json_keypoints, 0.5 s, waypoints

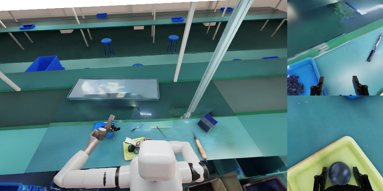R 288 187 26, 24 58 -78, 92 -38 -1, 58. L 458 319 132, 58 -29 -76, -44 -90 0, 63. Camera -92 43 1219, 66 -2 -75, -6 -100 -3
{"right": {"points": [259.3, 117.0, 119.2, 251.4, 201.5, 25.8, 323.7, 171.6, 25.4]}, "left": {"points": [388.6, 353.7, 223.6, 439.2, 281.9, 132.0, 476.1, 356.1, 131.7]}}

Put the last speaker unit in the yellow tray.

{"right": {"points": [263.9, 98.6, 165.3, 259.1, 183.2, 71.6, 331.3, 150.8, 71.9]}, "left": {"points": [388.7, 353.9, 223.5, 439.3, 282.1, 131.9, 476.1, 356.2, 131.5]}}
